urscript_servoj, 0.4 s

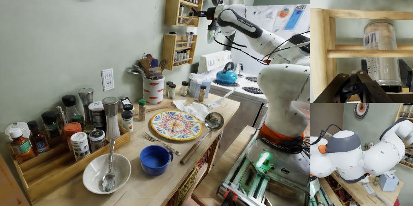R joints 91 -88 -70 -86 -60 157 -29, 719 -404 556, 99 15 -4, -15 99 -3, 48. Camera 19 661 460, 62 -64 -45, -70 -71 5
servoj([1.5920, -1.5295, -1.2253, -1.5004, -1.0517, 2.7321, -0.5081])
rq_move(117)

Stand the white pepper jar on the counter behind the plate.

servoj([1.5708, -1.5977, -1.2066, -1.5717, -0.9694, 2.8687, -0.6321])
rq_move(234)
